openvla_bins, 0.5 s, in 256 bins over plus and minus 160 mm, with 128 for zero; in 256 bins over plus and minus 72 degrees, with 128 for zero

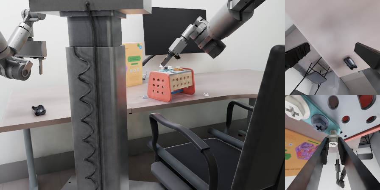R 122 -181 1426, -61 76 21, 0 26 -97, 18. L -605 -127 1351, -2 97 23, 99 4 -12, 96. Camera 369, -1 -97 -24

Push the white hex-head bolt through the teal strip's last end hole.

128 137 131 128 128 128 0 128 128 128 128 128 128 255
